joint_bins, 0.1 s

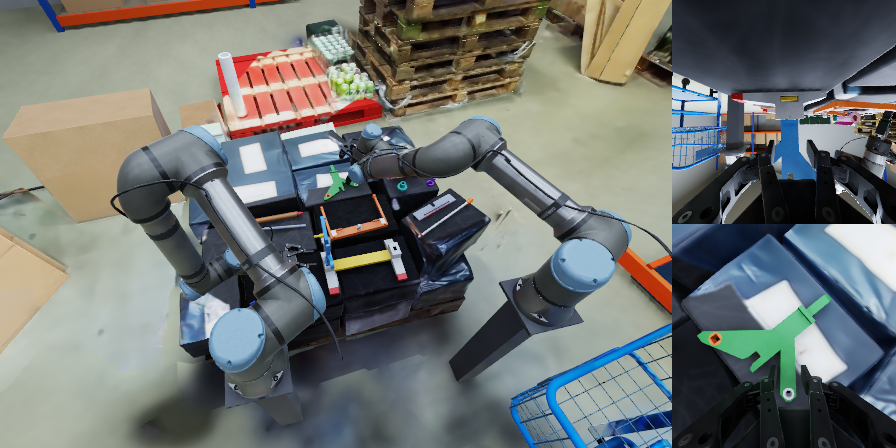R joints -61 -169 -50 -37 99 -23, 816 -50 29, 16 26 -95, 80 -59 -3, 40. L joints -61 -151 -126 -58 32 -21, 386 201 90, 1 -97 -24, 100 1 1, 52. Camera -264 245 1146, 59 -12 -79, -22 -98 -1

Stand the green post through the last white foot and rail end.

128 128 128 128 128 128 117 128 128 128 128 128 128 150
